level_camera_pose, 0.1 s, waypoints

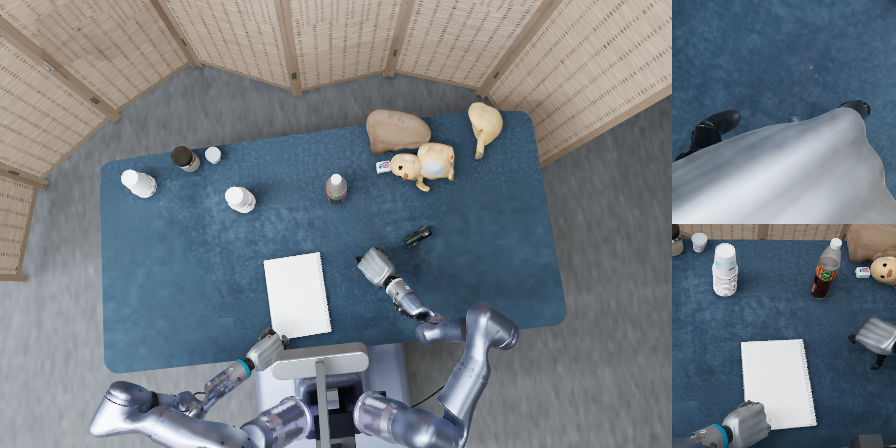R 131 1337 60, -3 100 -2, -53 0 85, 78, tips 17 71 135, 20 134 151, -9 77 98, -18 85 79, -40 99 85. L -204 1360 -174, -22 96 15, 89 14 43, 99, tips -18 65 132, -10 154 141, 9 86 83, 29 82 78, 45 94 67. Camera 1411, 1 99 15, 100 -1 0
R533834265497600498447500585078t500500500i500500500m500500500r500500500l500500500 L449840207478596515589514543099t500500500i500500500m500500500r500500500l500500500

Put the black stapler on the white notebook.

R536834268498600498449500586076t500499501i500501500 L448841204478596516590514541098t500499500i500501500
